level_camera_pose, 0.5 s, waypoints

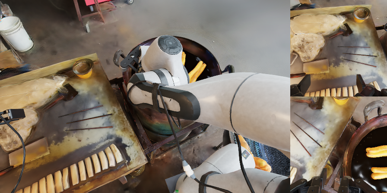R -40 644 473, -31 91 28, 61 -4 79, 29. L -433 507 237, -16 88 46, 95 0 32, 89. Camera 965, 0 84 54, 100 0 0
R490661368469591528561496579029 L392627309484588546595500532089

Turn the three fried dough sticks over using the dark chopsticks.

R458701355466594498494500600029 L392627309484588546595500532090
